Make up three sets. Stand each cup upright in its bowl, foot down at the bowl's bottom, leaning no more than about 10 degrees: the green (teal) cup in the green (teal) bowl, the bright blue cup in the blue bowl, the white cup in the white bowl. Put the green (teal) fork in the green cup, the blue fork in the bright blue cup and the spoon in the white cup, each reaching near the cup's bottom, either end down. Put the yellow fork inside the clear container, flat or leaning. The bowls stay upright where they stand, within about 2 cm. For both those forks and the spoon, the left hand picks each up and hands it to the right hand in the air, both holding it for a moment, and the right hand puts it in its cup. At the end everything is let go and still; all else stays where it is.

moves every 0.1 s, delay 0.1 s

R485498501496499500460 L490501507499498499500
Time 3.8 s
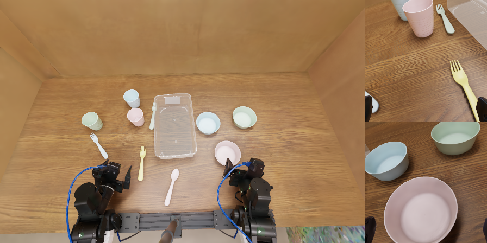C565 R552675286501550587597522486093 L429675284512546588596517478094

R470496501492498500460 L479502515499496498500
R455490502487501499480 L467506524498494496500
R453477506488508498500 L464510528497496495500
R448471511488512499500 L460515531495496493500
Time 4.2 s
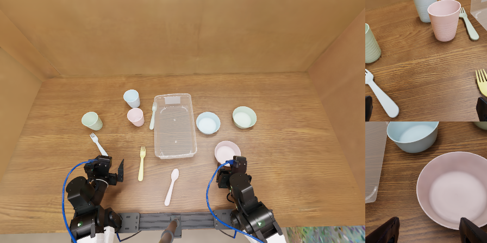C565 R532678283489568572599516501052 L417675292501545589598515491094

R442470513489514500500 L458513533495496492500
R434471512488511502500 L453505538497495492500
R427473511487508503500 L449496542500493494500
R423475510486505504500 L448496543501492494500
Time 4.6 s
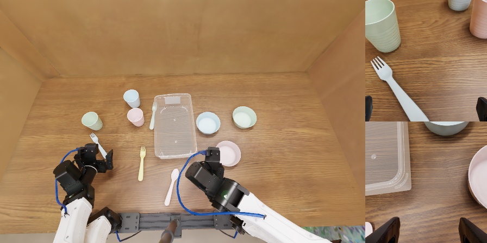C565 R511673285499582557600505493052 L400682304497553584600506500094

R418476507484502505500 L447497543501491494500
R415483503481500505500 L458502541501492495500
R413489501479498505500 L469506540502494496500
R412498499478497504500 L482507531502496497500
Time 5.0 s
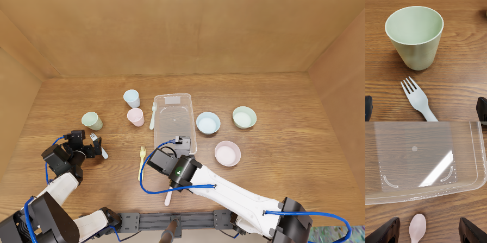C565 R485668288501592539600502493052 L385684317493554584600501508094

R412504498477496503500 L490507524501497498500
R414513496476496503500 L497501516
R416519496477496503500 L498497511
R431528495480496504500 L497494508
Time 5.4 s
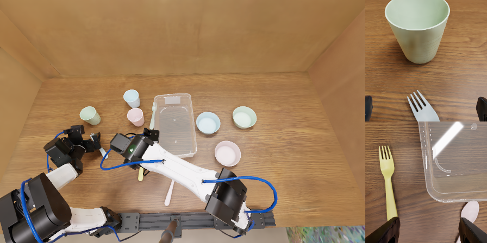C565 R459672290502599514600498496052 L383687321492555583600499510094

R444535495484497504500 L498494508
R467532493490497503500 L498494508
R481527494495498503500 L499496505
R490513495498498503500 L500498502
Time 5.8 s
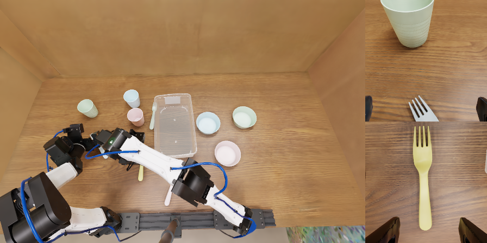C565 R446683289500600502600500497052 L383686323492554584599500510094

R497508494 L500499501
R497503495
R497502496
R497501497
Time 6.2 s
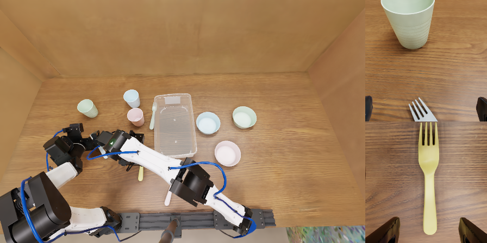C565 R446685289500600501600500497052 L383686323491554584599499511094

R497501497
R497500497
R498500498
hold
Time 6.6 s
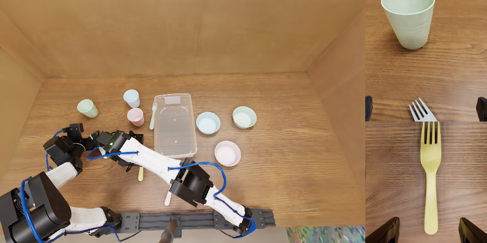C565 R446685288500600501600500499052 L383686323491554584599499511094

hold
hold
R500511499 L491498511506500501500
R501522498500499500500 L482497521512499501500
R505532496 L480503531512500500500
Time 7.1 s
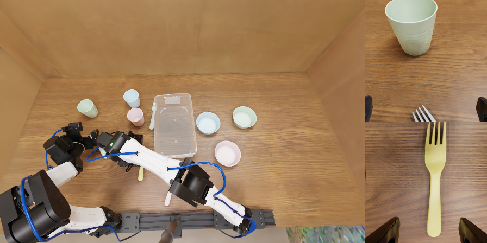C565 R445689288499600501600501499052 L380684328489546588599503511094

R505532496 L482509535510500497500
R504524497 L489511531506500496500
R503517498 L495511523502500496500
R502513499 L501507512500501497500
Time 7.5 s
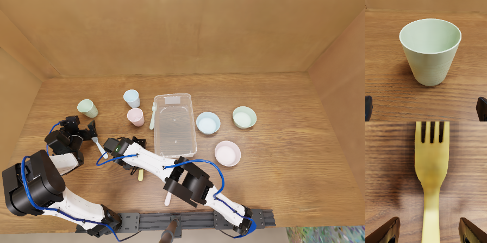C565 R446699288499600501600501500052 L374687339489538592599501512094

R501512499 L501503505
R502508498
R502506498
R502506498499500499460
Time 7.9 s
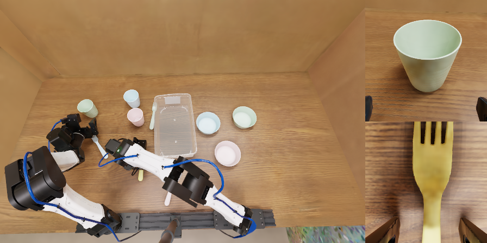C565 R446701288499600501600501500052 L374688340489538592599500511094

R502506498499500499460
R502506498499500499469
R502506498499500499485
R502506498499500499486
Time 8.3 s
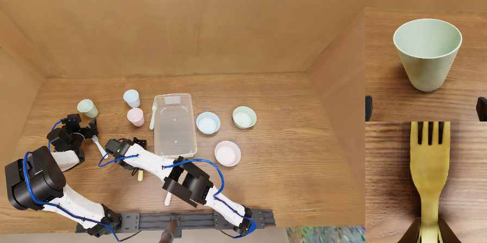C565 R446701288499600501600501500014 L374688340489538592599500512094

R502506498499500499486
R502506498499500499486
R502492498
R503478498
R503455498
R498432501
R499416510505501506490
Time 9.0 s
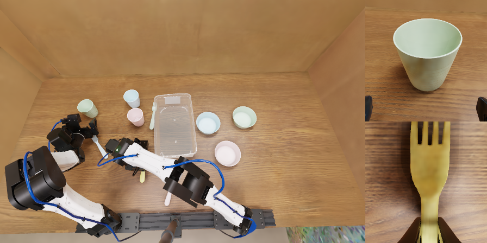C565 R449694286505600497600495500014 L374688340489538592599500512094

R506410515508502507490
R525421529509503507490
R538432544510503507490
R554451559510504504490
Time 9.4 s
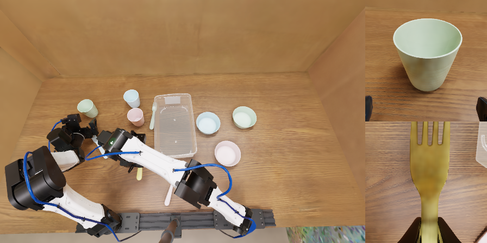C565 R453674290500600500600500499014 L374688340489538592599500511094

R564468562510504501490
R566482559509502498490
R563485558509500499490
R556491556508499499490
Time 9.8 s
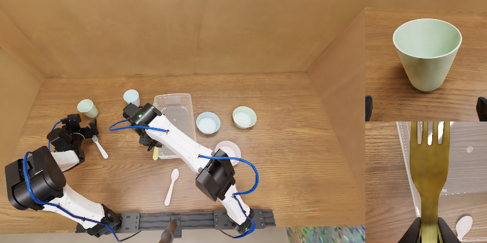C565 R473670309500600505600501492014 L374688340490538592599500511094

R550496553507499499490
R533521535503498499490
R518545519498497499490
R511557504494498497490
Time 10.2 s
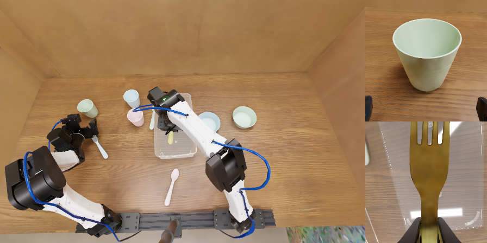C565 R484677323498600509600503491014 L374688340490538592599500511094

R505559500492498498490
R505550499493499498490
R505539499494500499490
R505526501496501500490
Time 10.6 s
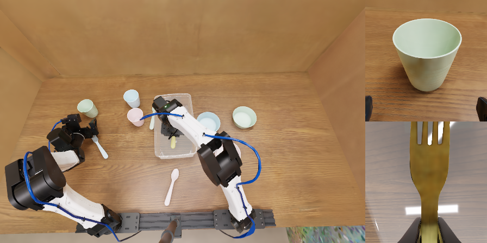C565 R484695322500600502600500495014 L374688340490538592599500511094

R505520503
R506513503
R507508502
R506504502
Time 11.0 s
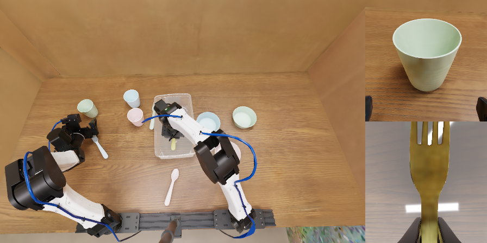C565 R484699322499600501600501495014 L374688340490538592599500511094

R506503503
R506503503
R506503503
R505503503
R503502501
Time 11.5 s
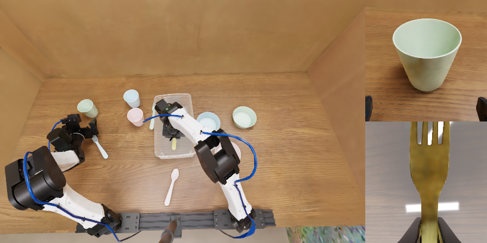C565 R485699323499600501600501493014 L374688340490538592599500511094

hold
hold
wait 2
R500499500500500500518 L499504511
R500499500500500500518 L498509522
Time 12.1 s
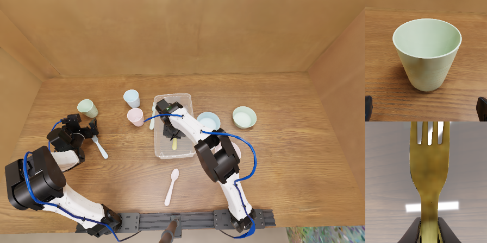C565 R485700323499600500600501493017 L374689340490539592599499511094

R500499500500500500514 L496511536
L495509543
R499487501504494503500 L493505539502498501500
R499475501508487506500 L493505530502497501500
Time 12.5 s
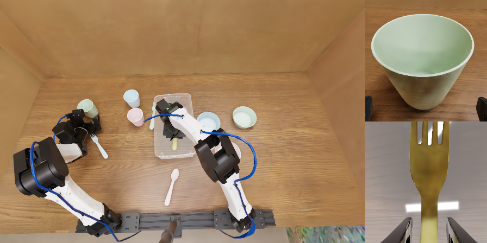C565 R485700323499600500600501494030 L374694352492539592600499509094

R500454500513477511500 L494503523501497501500
R500433500518470515500 L495502520
R500418499522464519500 L496498515
R501415495523461519500 L497497510
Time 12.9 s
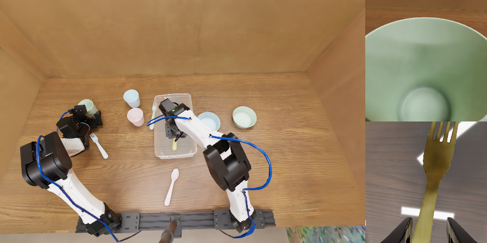C565 R486687323485598512597512519030 L373696357491538592600499510094

R506422486522458519500 L497497506500498501460
R508428481522457518500 L498497505500498501460
R511432473523455519500 L498497504501499501460
R511432469524455520500 L499498502501499500460
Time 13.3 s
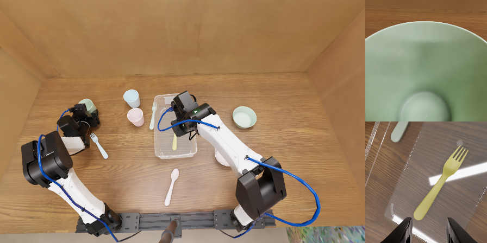C565 R491665319461590522579521557030 L373696358490538592599500511065

R512432463524454520540 L499484501501500500460
R513433460524453520540 L500470501501500500460
R513435456525453521540 L512452494501505501490
R512434457526453523523 L524435489503510502490
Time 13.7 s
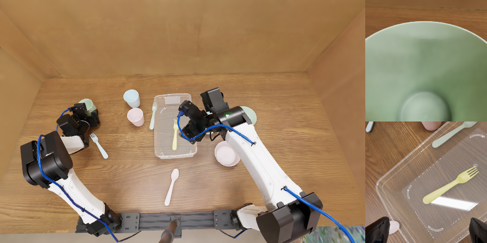C565 R499648309438577516546520586082 L373695357491543590599497512065

R501445463527457523511 L545435480506520503490
R489456472528462523500 L563449471506528503490
R482475480522473517500 L576469463503533502490
R481489487515484512500 L581478460502536501490
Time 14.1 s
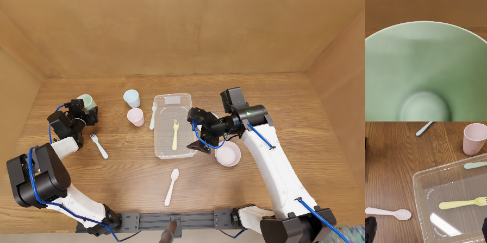C565 R500639301422563503510508599092 L387679350508541591600497493065

R486494490509492508500 L581474460504537502490
R491494488504495505500 L580470459506537502490
R494489489503497504500 L580469458507537502490
R495488490503497504500 L580471457507537502490
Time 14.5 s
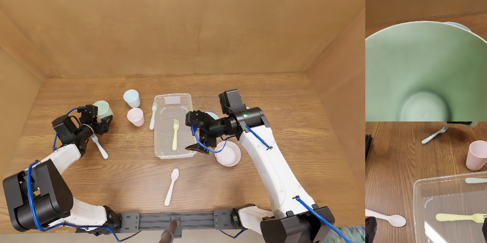C565 R498640301420560502505503600092 L410673339538543582592494460065

R495489491503497504500 L579472456508537502490
R495489491503497504500 L577473455509537501490
R496491492502498503500 L576474455509536500490
R497495496 L575476454509536500490
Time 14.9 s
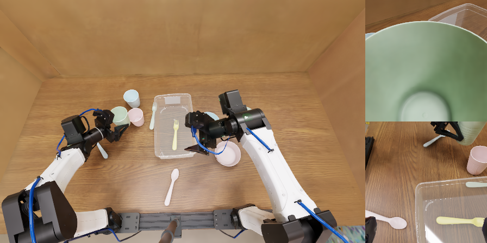C565 R497638299419558502503501600092 L435667327565542564572494431065

R499498499 L574478454508535499490
R500501500 L572478455509534499490
L570478457510534498490
L568478459510533497490
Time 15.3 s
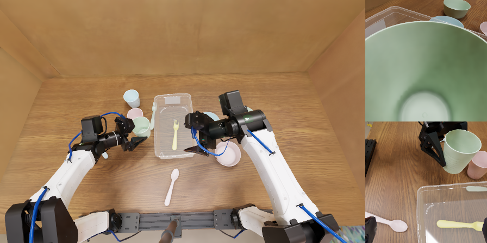C565 R497637299418557502503500600092 L459665312583543536543492410065

L561479464510530496490
L554481467509526496490
L539485474507520496490
L528489480504515496490
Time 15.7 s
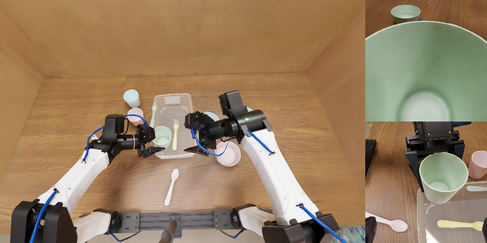C565 R497637299418557502503500600092 L478662302590541513516497401065

L515491488503509496490
L508492492502506496490
L504492495502504496490
L503492495502504496490
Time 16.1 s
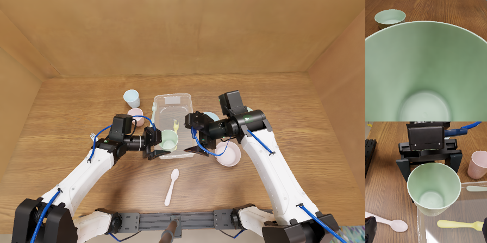C565 R497637299418557502503500600092 L481661300591541509512497401065

L503492495502504496490
L503492496502504496490
L502493496502503497490
L501495498502502498490
L501497498
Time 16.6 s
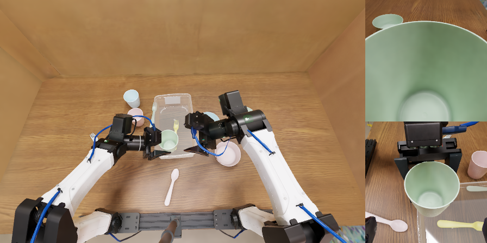C565 R497637299418557502503500600092 L482660299592538507509498400065

L500498499
hold
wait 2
R491506501
R481512502
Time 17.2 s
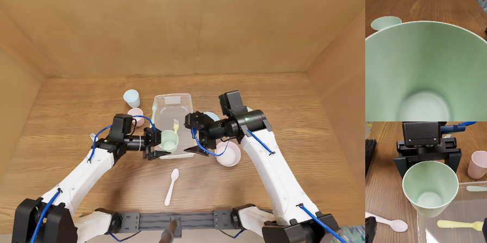C565 R496637299418557503502499600092 L482660299592537507508498400065

R472519500
R469523499496502499500
R473522499495503498500
R479521499494504497500
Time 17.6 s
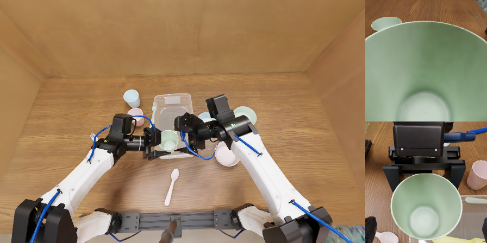C565 R486643299417555502499495600092 L482659299593537507508499400065

R484518501494504497500
R487517501495503497500
R492513502496503498500
R497510501496503498500
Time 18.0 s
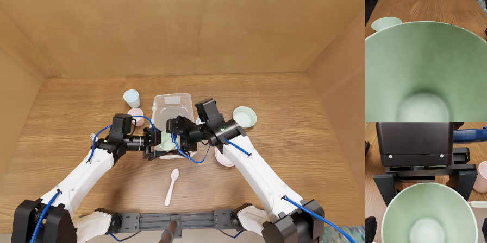C565 R481646299417556502501498600092 L482659299593537507508499400065

R499507501497502498500
R499505501498502498500
R499505501
R499505501
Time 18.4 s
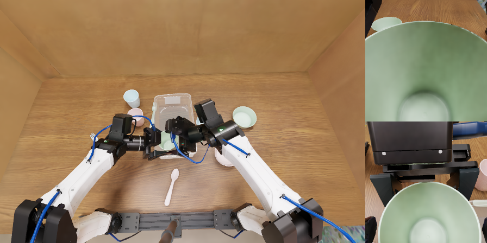C565 R481647299417556502502499600092 L482659299593537507508499400065

R499504501499501499460
R499503501499500499460
R500502501500500499460
R500502501500500499460
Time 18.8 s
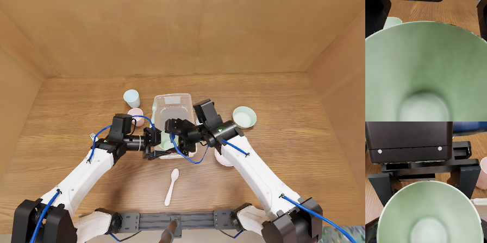C565 R481647299418557502502500600076 L482659299592537507508499400065

R500502501500500499460
hold
hold
L500500500500500500522
L500500499500501500522
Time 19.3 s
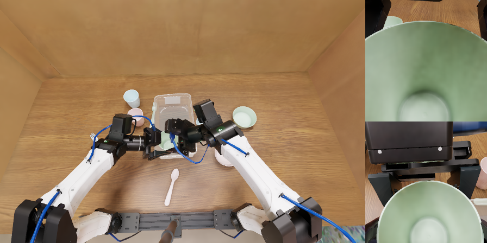C565 R481648299418557502502500600076 L482660299592538507508499400068

L500499499500501500518
R500494499
R499492498
R499492498
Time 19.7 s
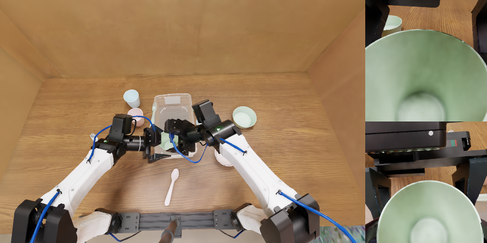C565 R481650300419559502503501600076 L482660299592538507508499400086

R499492498 L487493500
R499492498 L473487499
R513492499 L456483509501492502500
R527493499 L445481519504485504500
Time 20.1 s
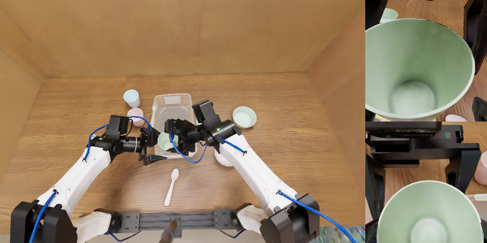C565 R481650299420560501503503600076 L474658297591541506511490401086

R546492508503505503490 L447489529500475510500
R558492517505509503490 L453499535496468514500
R565496525505516503490 L457508538489461517500
R565500530504521502490 L454514539483455517500
